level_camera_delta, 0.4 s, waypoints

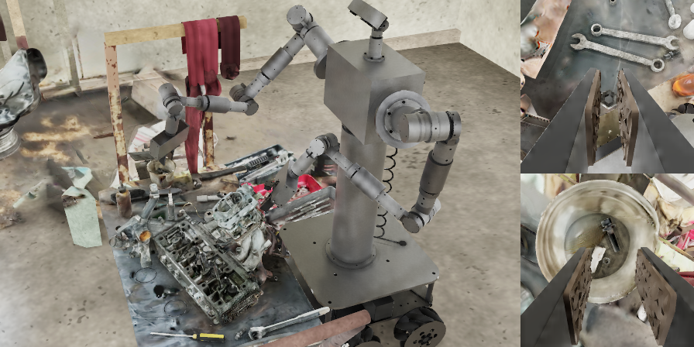R -350 1183 1825, -23 91 36, 63 -14 76, 29. L 18 1195 1554, -54 84 8, 14 -1 99, 10. Camera 1317, 0 56 83, 100 0 0

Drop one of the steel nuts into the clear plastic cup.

R500500500500500500499 L471572547498503499490
